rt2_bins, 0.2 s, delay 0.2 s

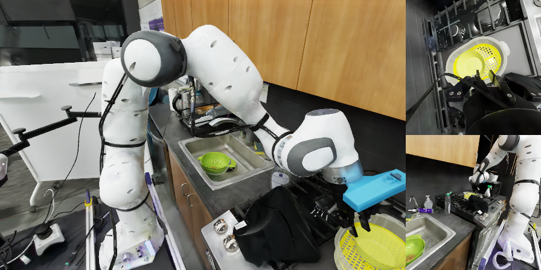R 517 -401 342, 19 -40 -89, -92 25 -31, 33. Camera 3 -517 834, 39 79 -48, 88 -47 -5

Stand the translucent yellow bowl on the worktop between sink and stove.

0 128 117 109 128 128 135 159
